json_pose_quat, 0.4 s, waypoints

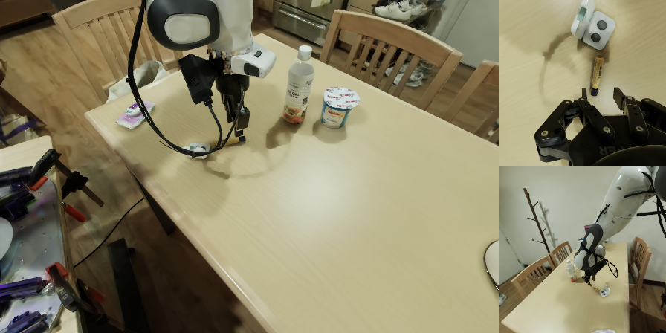R 576 30 60, 0 0 -100, 14 99 0, 50. Camera 359 -421 516, 31 54 -78, 87 -50 0
{"arm": {"position": [0.576, 0.030, 0.060], "rotation": [0.001, 0.069, 0.998, 0.000], "gripper": 0.050}}

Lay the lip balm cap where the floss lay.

{"arm": {"position": [0.594, 0.023, 0.030], "rotation": [-0.001, 0.119, 0.993, 0.002]}}
